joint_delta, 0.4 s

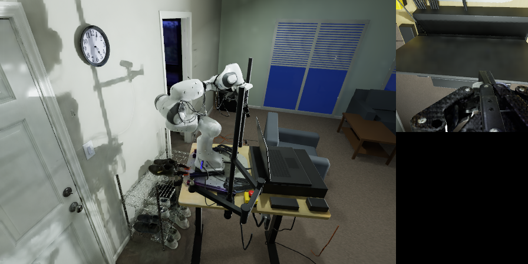R joints -135 -69 -9 -157 -31 99 44, -281 -64 439, -41 17 -90, -5 -99 -17, 1. Camera -85 1192 1012, 9 -86 -50, -99 -11 1

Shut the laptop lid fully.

R454496410438450585512499
